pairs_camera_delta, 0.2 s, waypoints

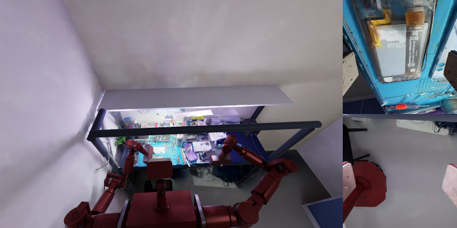R 349 399 1048, 0 67 74, 100 -6 5, 74. L -157 387 1184, 31 55 78, 0 -82 58, 74. Camera 1186, 0 -68 -73

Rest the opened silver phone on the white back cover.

R: position x=+0 y=+0 z=+0 | L: position x=+3 y=+11 z=+8 rotation rx=-0.3 ry=+0.0 rz=+0.0
